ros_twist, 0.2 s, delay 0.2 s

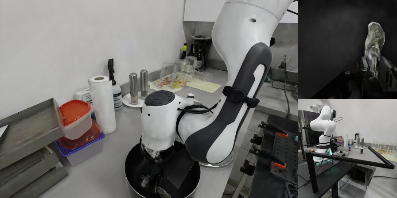R 428 400 21, 0 0 -100, -3 100 0, 21. Camera 246 656 523, 56 -68 -48, -77 -64 1

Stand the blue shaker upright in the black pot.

twist: {linear: {x: 0.002, y: -0.004, z: 0.158}, angular: {x: 0.00, y: 0.02, z: 0.00}}
gripper: {position: 0.042}
